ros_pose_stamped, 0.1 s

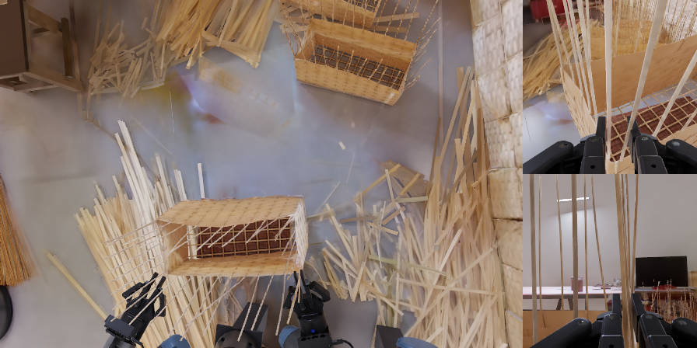R 360 76 268, 89 33 32, 34 -94 -1, 11. L 290 469 256, 85 -26 -45, -28 -96 1, 20. Camera 633 25 1263, -2 18 -98, 10 -98 -18
right_pose: {position: {x: 0.3599, y: 0.0760, z: 0.2675}, orientation: {x: -0.574, y: -0.100, z: -0.800, w: 0.144}}
right_gripper: {position: 0.0110}
left_pose: {position: {x: 0.2902, y: 0.4692, z: 0.2560}, orientation: {x: 0.844, y: -0.119, z: 0.517, w: 0.081}}
left_gripper: {position: 0.0203}

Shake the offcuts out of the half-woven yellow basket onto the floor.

right_pose: {position: {x: 0.3590, y: 0.0778, z: 0.2624}, orientation: {x: -0.573, y: -0.101, z: -0.800, w: 0.144}}
right_gripper: {position: 0.0000}
left_pose: {position: {x: 0.2902, y: 0.4693, z: 0.2508}, orientation: {x: 0.843, y: -0.120, z: 0.518, w: 0.081}}
left_gripper: {position: 0.0000}
